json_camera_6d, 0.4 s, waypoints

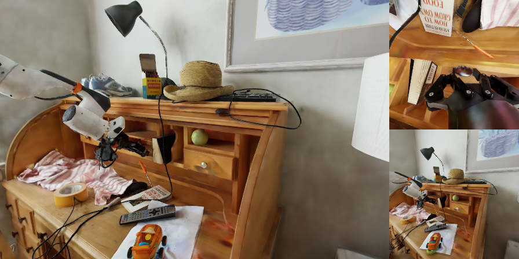R -237 109 890, 60 49 64, -73 1 68, 59. Camera 454, 0 -98 -20
{"arm": {"position": [-0.237, 0.109, 0.890], "rotation": [-0.324, 0.874, -0.361, -0.734, 0.008, 0.679], "gripper": 0.059}}

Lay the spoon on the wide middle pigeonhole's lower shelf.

{"arm": {"position": [-0.233, 0.090, 0.901], "rotation": [-0.307, 0.887, -0.343, -0.754, -0.007, 0.657], "gripper": 0.019}}
